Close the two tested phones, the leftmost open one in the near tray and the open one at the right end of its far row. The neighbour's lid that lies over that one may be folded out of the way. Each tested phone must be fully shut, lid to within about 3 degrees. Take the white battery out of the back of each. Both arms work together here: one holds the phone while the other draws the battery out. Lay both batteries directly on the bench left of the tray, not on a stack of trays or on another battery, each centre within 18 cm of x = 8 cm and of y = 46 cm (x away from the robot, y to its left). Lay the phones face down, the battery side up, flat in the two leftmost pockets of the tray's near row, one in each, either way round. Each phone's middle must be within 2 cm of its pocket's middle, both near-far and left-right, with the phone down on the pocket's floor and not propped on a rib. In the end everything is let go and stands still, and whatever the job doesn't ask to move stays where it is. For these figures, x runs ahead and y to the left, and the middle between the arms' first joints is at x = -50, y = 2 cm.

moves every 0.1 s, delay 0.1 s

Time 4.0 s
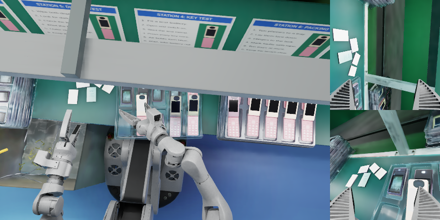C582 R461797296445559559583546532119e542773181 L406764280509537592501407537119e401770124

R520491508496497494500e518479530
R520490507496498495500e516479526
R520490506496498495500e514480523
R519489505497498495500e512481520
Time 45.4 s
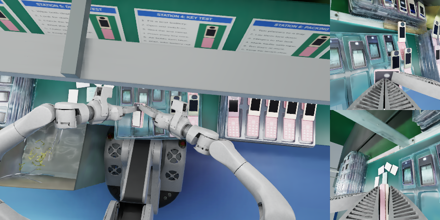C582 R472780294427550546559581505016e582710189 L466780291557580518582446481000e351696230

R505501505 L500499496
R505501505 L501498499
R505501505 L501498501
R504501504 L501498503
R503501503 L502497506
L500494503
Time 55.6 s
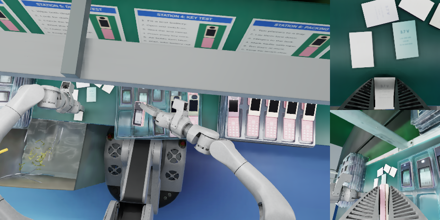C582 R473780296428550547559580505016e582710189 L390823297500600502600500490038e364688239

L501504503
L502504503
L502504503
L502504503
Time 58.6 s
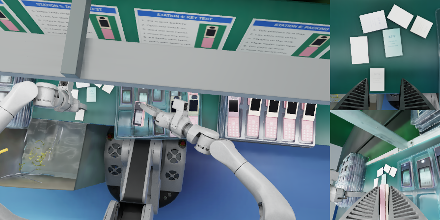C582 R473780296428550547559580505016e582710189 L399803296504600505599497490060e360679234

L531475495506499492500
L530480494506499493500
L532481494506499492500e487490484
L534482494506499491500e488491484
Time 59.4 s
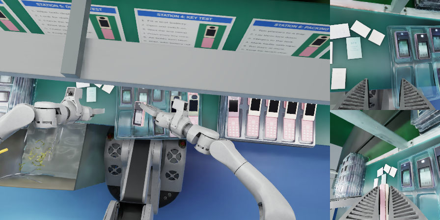C582 R473780296428550547559580505016e582710189 L424789290525595521597477491061e349673222

L533483494507500492500
L534483494506499491500
L534482494506499491500
L533483494506499492500
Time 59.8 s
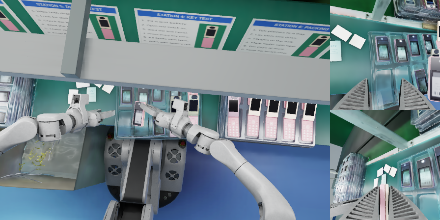C582 R473780296428550547559580505016e582710189 L438782287535589529594467489061e345675217

L533483493506499492500
L533484493506500492500
L534488493507500491500
L536492493507499490500
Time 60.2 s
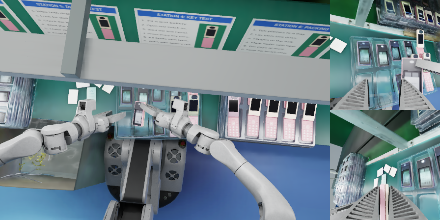C582 R473780296428550547559580505016e582710189 L451776285545581537589457485061e343677216

L531495492505499491500
L524505492504499493500
L519511494504500494500
L517513493503500494500
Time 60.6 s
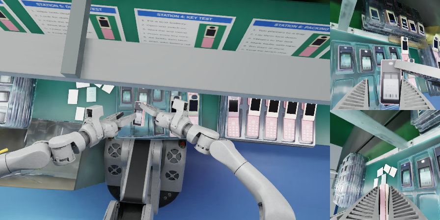C582 R473780296428550547559580505016e582710189 L462776283553573544584449482061e342681217

L514512495502500495500
L509509496501500497500
L507508498
L506507500e508496510
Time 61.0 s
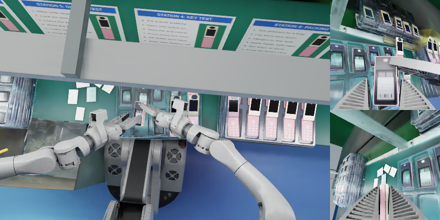C582 R473780296428550547559580505016e582710189 L466779282556569546582446481061e343684220

L506507501e508495510
L505503504
L504504502501500499500
L504504502
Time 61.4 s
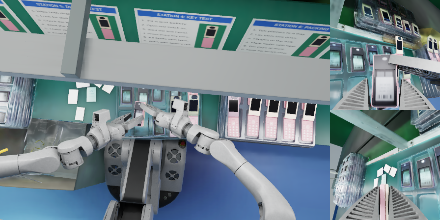C582 R473780296428550547559580505016e582710189 L468781283557568546582445481061e346684222

L503506501
L503505501
L502502501
L501501500
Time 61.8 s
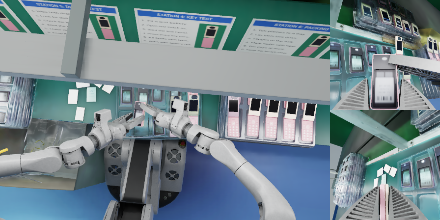C582 R473780296428550547559580505016e582710189 L469782283557568546581445481061e347684224

hold
hold
L500500501500500500493
L500500501500500500493
L500500500500500500486
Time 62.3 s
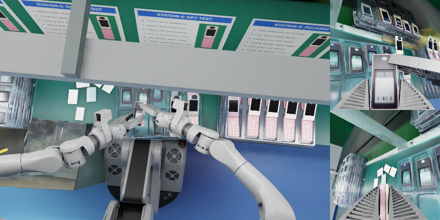C582 R473780296428550547559580505016e582710189 L469782284557568546581445481053e347684224

L500500500500500500486
L500500500500500500486
L500500500500500500486
L500500500500500500493
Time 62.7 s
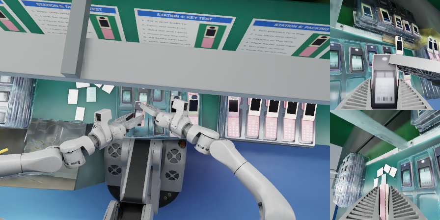C582 R473780296428550547559580505016e582710189 L469782284557568546581445481050e347684224

L500500500500500500493
L500500500500500500493
hold
hold
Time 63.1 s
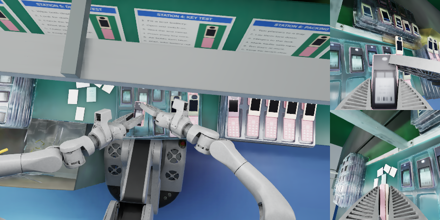C582 R473780296428550547559580505016e582710189 L469782284557568546581445481050e347684224

hold
R500501500500500500540
R500501500500500500540
R500500500500500500540
R500500500500500500517
R500500500500500500508
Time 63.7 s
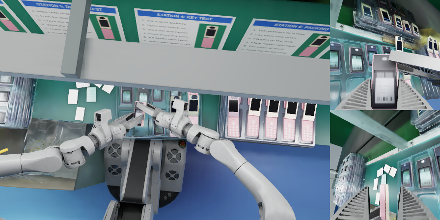C582 R473780296428550547559580505063e582710189 L469782284557568546581445481050e347684224

hold
hold
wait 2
R509494494
R518488488
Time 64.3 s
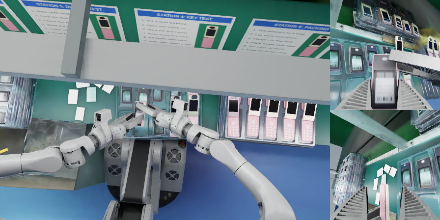C582 R474780295428550547559581505065e582710187 L469782284557568546581445481050e348684225

R528487490501500497500 L490511499499497507490
R534489495501500493500 L481522498497495515490
R533498507500500488500 L480525497496495517490
R531505519501501485500 L482522498497496516490
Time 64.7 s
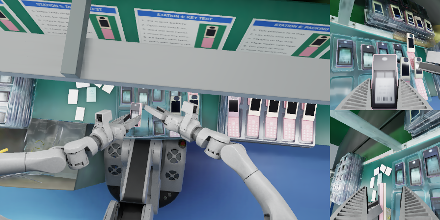C582 R487777293433557547566575505065e584709182 L462790283542578547590458487050e352682229

R520505517501500488500 L486516499498497511490
R518507516501500488500 L486517498498497511490
R523510520501500485500 L482522498497496514490
R518507516501500488500 L487518498498497511490e533485516
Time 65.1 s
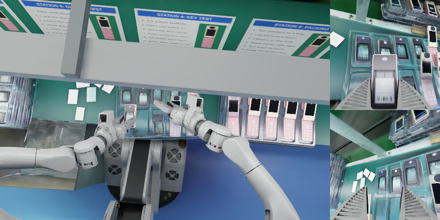C582 R497781301445568548579561504065e582705187 L455797283525585546597475494050e362679235

R518507516501500488500 L488521496498497511490e539485517
R524511520501500485500e493484521 L485523498499496514490
R519507517501499488500e493485519 L488521497498497512490
R516503517501500489500 L494526490498498508490
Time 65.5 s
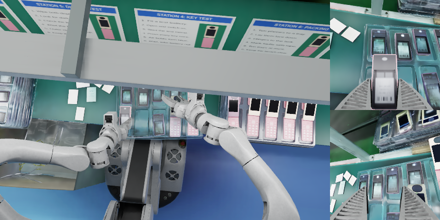C582 R505785307458576549588547504065e580701194 L450806281509589544600491499050e377676242

R520507517500500487500 L495531487498497508490e543505514
R520510517500500487500 L495534484498497509490e549505513
R522511519501500486500 L500517493500500505490
R525512521501500484500 L499507496
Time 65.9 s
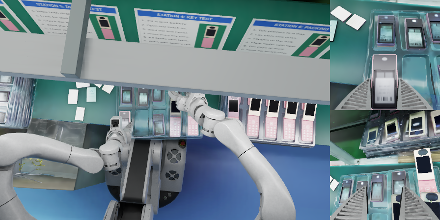C582 R514788315472582550595530503065e577697202 L449816277499590543600500502050e390678246

R519511515500500488500 L498502499e514488498
R517514515499500489500 Le517485497
R522518518499500487500 L501496504
R521518517500500487500e486506520 L499498502
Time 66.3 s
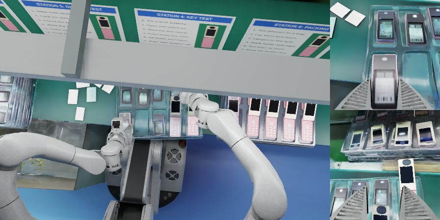C582 R521791322486585551599515502065e573696208 L449817276499591542600500502050e394676246

R518522516500500491500e487511517
R516528516499500494500 Le510492498
R514527516499500494500 Le511491498
R508519508499500496500 L500499502
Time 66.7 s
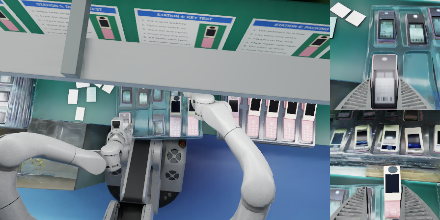C582 R530800330498586551600502501065e567699216 L449816277499590543600500502050e395675246

R504517506
R505517508
R505517507
R504515505
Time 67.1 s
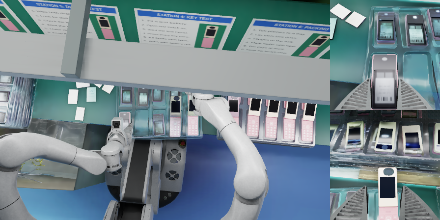C582 R532805334498586551600501501065e564701219 L449817277499590543600501502050e396674246

R503512504
R503510503
R502509502
R502508502
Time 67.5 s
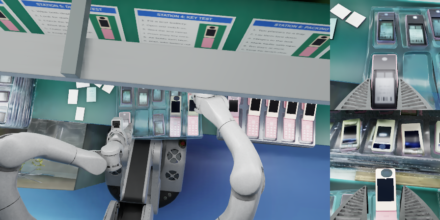C582 R533808335498586551600501501065e563703220 L449817277499590543600501502050e397674246

R502508502
R502508501
R502508501
R501506501
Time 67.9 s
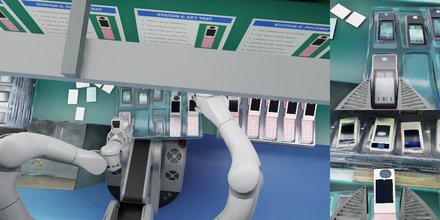C582 R534810336498586551600501501065e562704221 L449817277499590543600501502050e397674245

R501504500
R500503499
R500503498
R500503498
R500503498
hold
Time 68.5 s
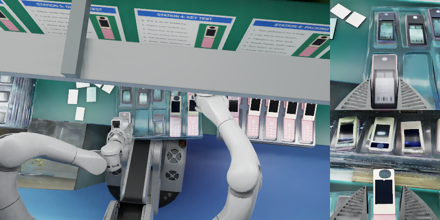C582 R534811337498586551600501502065e561705221 L448817277499590543600501502050e397674246

hold
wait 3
R500506504 L500504500
R500513507 L500508500
R498515508 L500511499
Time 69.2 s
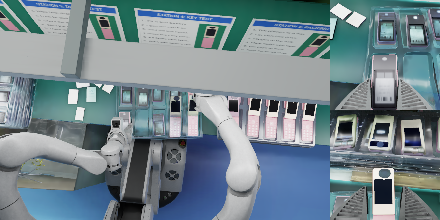C582 R534813338499586550600501501065e560706222 L448818277498590543600501502050e397674246

R498513507499499500500 L501509500
R498511506 L502507500
R498507503 L502504500
R497506502 L501504499
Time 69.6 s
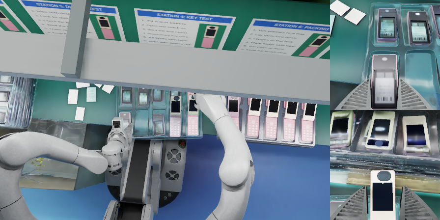C582 R534817340499587550600501502065e557709224 L448820277498591542600501502050e398676247

R498505502 L501504499
R498505502 L501504500
R498504502 L501504500
R498505502 L501504500
